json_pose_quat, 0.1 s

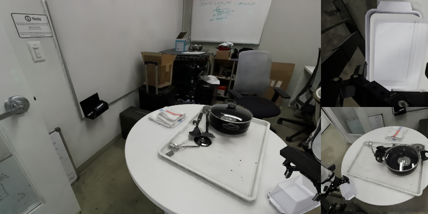R 305 -1 72, 0 1 -100, 89 -45 0, 88. Camera 411 603 593, 62 -63 -46, -72 -70 -1
{"arm": {"position": [0.305, -0.001, 0.072], "rotation": [0.002, -0.852, -0.524, -0.002], "gripper": 0.088}}

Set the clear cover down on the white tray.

{"arm": {"position": [0.304, 0.000, 0.067], "rotation": [0.002, -0.854, -0.521, -0.001]}}
